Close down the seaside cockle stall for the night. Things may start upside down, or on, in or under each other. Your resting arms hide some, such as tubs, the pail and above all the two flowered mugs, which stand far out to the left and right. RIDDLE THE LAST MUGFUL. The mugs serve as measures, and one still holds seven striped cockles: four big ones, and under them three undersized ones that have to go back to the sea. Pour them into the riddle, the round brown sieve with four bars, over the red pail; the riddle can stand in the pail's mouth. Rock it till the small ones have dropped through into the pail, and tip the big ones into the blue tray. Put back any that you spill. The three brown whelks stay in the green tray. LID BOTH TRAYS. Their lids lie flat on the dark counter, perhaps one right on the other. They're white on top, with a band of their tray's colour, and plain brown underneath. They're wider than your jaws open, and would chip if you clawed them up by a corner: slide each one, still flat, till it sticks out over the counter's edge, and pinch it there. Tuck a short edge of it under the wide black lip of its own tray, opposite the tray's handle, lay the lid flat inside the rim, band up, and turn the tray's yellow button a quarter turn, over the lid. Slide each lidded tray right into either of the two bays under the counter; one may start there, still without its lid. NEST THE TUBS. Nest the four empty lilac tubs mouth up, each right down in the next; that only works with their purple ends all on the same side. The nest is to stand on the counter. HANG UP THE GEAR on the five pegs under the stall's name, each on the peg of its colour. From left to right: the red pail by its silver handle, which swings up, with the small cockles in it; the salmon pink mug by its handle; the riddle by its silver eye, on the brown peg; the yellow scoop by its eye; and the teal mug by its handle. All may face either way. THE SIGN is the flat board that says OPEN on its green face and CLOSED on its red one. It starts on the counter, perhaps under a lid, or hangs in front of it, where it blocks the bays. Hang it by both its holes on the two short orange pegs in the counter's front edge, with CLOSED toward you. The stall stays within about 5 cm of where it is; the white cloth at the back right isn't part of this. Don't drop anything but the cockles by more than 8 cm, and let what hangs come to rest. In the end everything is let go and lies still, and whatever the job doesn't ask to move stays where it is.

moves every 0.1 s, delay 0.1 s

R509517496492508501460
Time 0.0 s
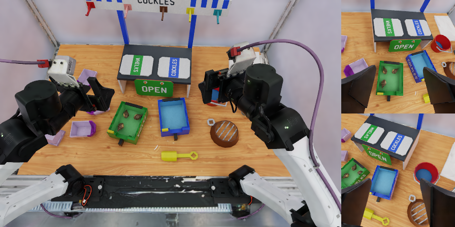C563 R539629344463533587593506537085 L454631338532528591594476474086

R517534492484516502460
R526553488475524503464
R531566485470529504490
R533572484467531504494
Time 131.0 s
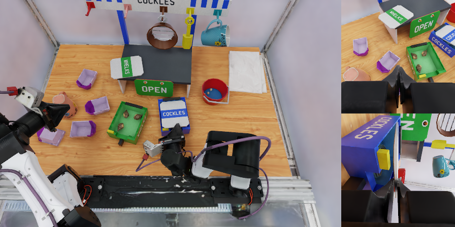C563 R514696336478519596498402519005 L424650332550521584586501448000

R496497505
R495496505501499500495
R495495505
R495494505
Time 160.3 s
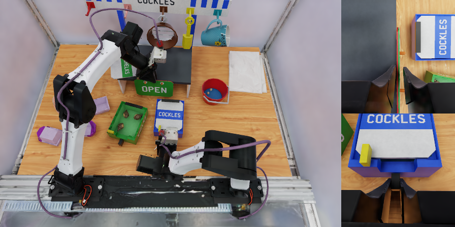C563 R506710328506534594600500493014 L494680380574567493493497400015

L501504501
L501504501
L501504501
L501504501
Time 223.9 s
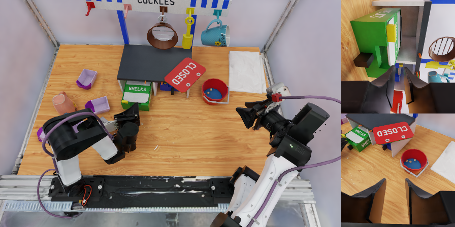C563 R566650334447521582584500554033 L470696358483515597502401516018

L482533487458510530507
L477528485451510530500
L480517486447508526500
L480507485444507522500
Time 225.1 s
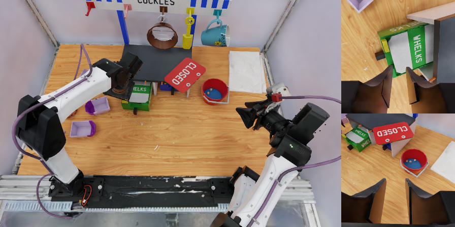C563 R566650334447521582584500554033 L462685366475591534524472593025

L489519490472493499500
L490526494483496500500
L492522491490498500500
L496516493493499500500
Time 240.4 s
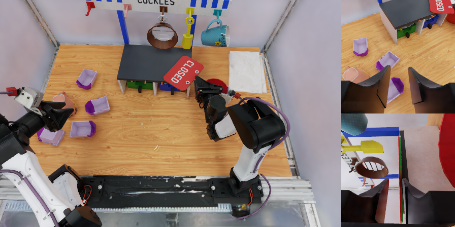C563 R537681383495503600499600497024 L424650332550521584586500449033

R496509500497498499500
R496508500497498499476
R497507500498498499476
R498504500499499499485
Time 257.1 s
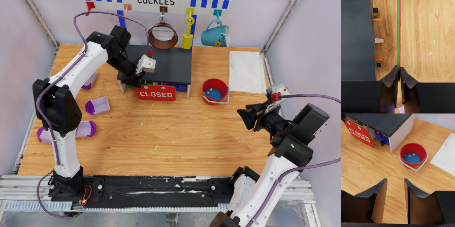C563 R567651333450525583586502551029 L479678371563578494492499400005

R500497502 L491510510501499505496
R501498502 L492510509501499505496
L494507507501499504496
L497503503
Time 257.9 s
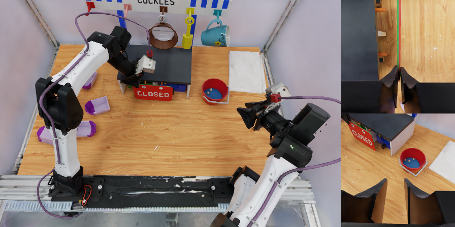C563 R567649333449523583585498553029 L477681373558581495493499400005

R501501500 L501499499
hold
hold
hold
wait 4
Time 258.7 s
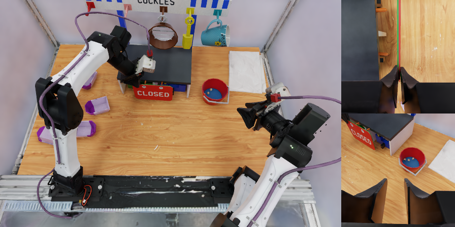C563 R567650333449523583585498552029 L477681373558581496493499400005

L501503502
L501505504
L501507506
L501508507
L501509509
L501508512
L501507514
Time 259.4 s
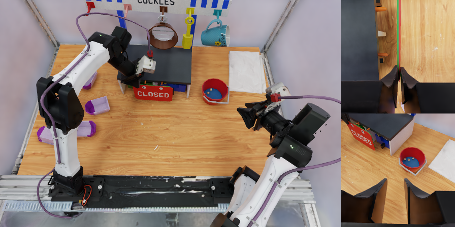C563 R567650333449523583585498552029 L477683374558581495493498400005

L501503513
L501502509
L501500506
L501500505
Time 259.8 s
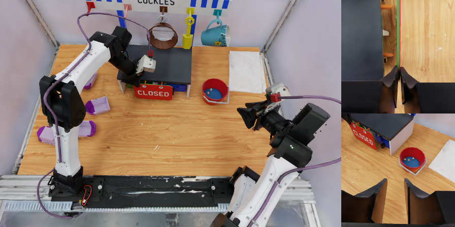C563 R567650333449523583585498552029 L477684376558581495493499400005

L501500505
L501501504
L501501503
hold
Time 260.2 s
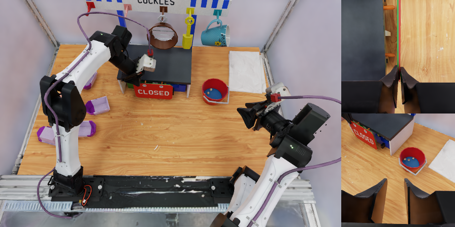C563 R567650333449523583585498552029 L477684377558581496493500400005

hold
hold
hold
hold
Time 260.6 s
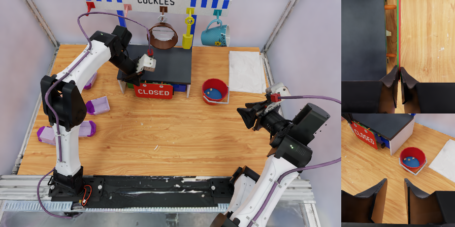C563 R567650333449523583585499552029 L477684377558581496493499400005

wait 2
L499500501
L499501503
L499501504
L500501504
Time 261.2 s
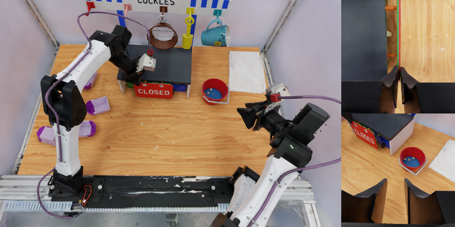C563 R567650333449523583585499552029 L477684378559581496493500400005

L500502503
L500501503
L499502503
L499502504
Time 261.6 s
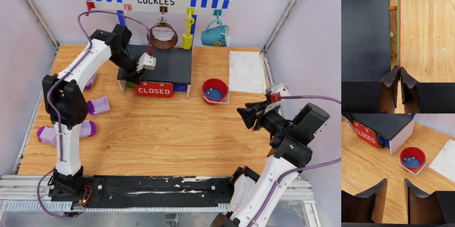C563 R567650333449523583585499552029 L477684379559581496493500400005

L499502504
L500502505
L500502503
L500502502
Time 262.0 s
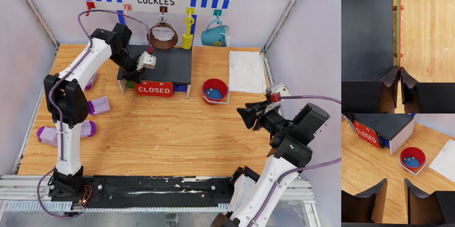C563 R567650333449523583585499552029 L477684380559581495493499400005

L500502502
L500502502
L500502502
L500502502
L500502502
L500502502
L500502502
L500502502
L500502502
L500502502
L500502502
L499502502
L500502502
L500502502
L500502502
L500502502
L500502502
L500502502
L500502502500500500514
L500502501500500500505
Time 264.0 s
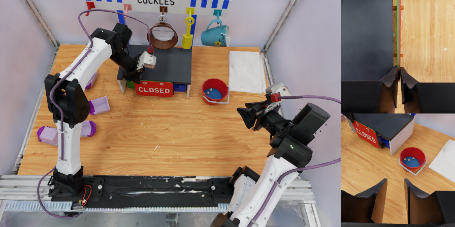C563 R567650333449523583585498552029 L477684380559581495493498400005

L500502501
L500501506
L496495502502500501500
L493490500501500502500
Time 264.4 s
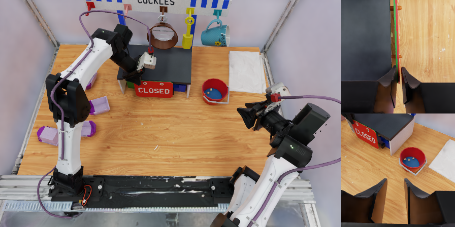C563 R567650333449523583585498552029 L477685379559580493493496400008

L490485498500500502500
L488481496
L483473494499500502500
L479467491497500502500
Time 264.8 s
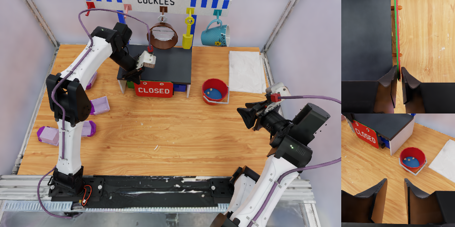C563 R567650333449523583585498552029 L477683380559580493492497400008

L482462499500499501500
L485463502502498500500
L478475505503489498540
L471485507504481496540
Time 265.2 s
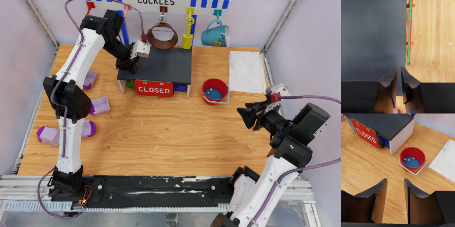C563 R567650333449523583585498552029 L473672387561579501494506400014

L451493505503470494540
L438482508507461492538
L431477511511456490534
L430480513512454490519
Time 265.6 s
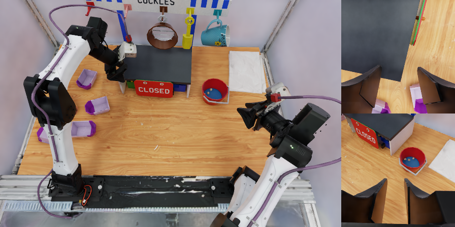C563 R567650333449523583585498552029 L457678387561578515520503402074

L432492515511454490500
L434502516509454490500
L435509517509454490500
L434510518509454490500
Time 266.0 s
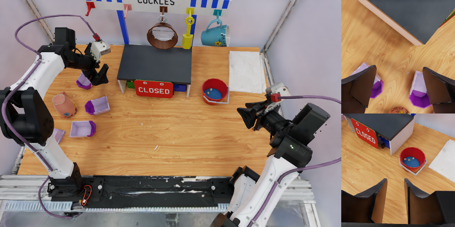C563 R567650333449523583585498552029 L434682389552572546560507421084

L434510517510454491500
L434509517511455491500
L445512516509460492500
L455513516507466493500
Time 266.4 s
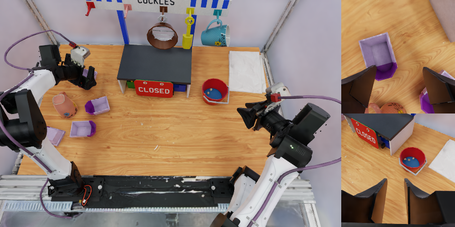C563 R567650333449523583585498552029 L414693391533567566588503453084

L479511517504479495500
L497518515500489496500
L505515506498495497500
L506506502499496498500
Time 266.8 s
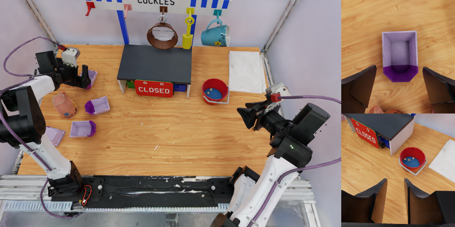C563 R567650333449523583585498552029 L405699396522564574596501471084

L504494501501497499500
L504491501501497499500
L504492499
L505492499
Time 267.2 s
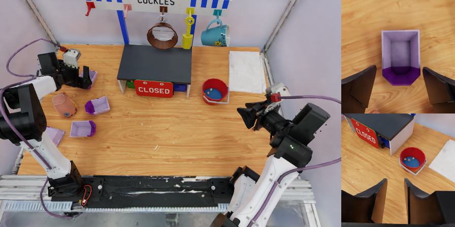C563 R567650333449523583585498552029 L405701397521564574596501472084

L504493499
L503493498
L501492498
L500493498
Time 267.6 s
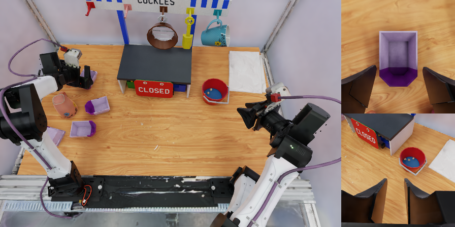C563 R567650333449523583585498552029 L406701397520565573597499474084

L500494498
L500497498
L500502498
L500504498
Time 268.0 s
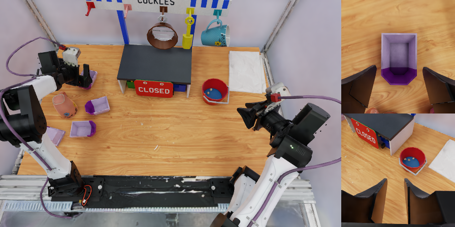C563 R567650333449523583585498552029 L406699397520564575597500474084

L500503499
L500502499
L500502500
L501502500
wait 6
L500506507
L501510514501500500500
L502514519
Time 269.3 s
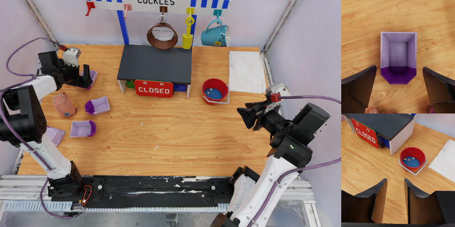C563 R567650333449523583585498552029 L406699397520564574597500474084

L504516524
L503511523
L502506522503500501500
L499500518503499501500
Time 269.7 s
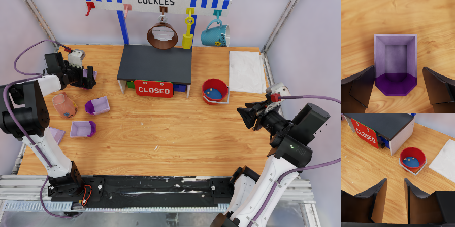C563 R567650333449523583585498552029 L408706399521566572596499473084

L497497515503499501500
L497497512503499501500
L497498510503499500500
L497498510
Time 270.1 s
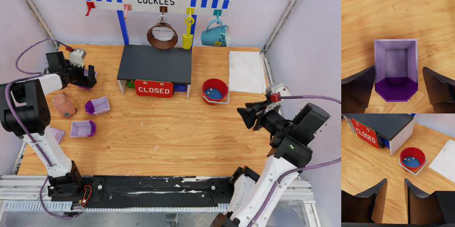C563 R567650333449523583585498552029 L409706401521566572596499472084

L497498510
L498498508502499500472
L499498506501499500472
L499499503501499500479
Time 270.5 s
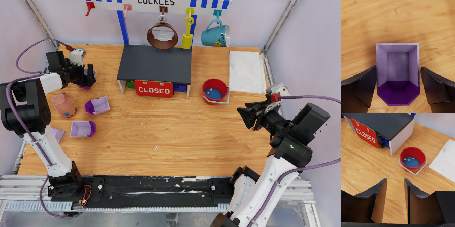C563 R567650333449523583585498552029 L408706403521564574596500473073

L499499501500499500487
L499499501500499500487
L500499500500500500487
L501489495497500500490
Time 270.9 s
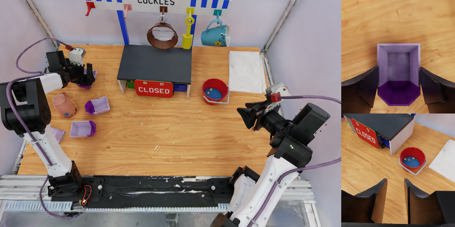C563 R567650333449523583585498552029 L408706403520564574596500474070

L501480489494500499490
L504461486493498499490
L506443484495496500490
L516427480497493501490
